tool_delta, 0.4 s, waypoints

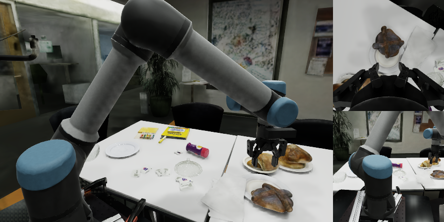R 357 395 629, -1 100 -5, -100 -1 -3, 63. Camera 512, -1 28 96, 100 2 0

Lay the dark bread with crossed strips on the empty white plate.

R529494521499507506522
